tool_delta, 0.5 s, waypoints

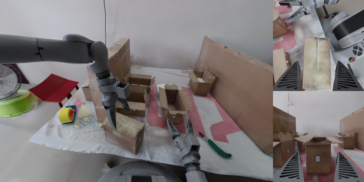R 259 551 418, 5 -1 100, 100 1 -5, 119. L -73 460 364, 23 97 -11, -44 0 -90, 119. Base. Camera 669, 0 62 79, 100 -1 0

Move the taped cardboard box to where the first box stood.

R502498489501499500501 L500499502 B500500500
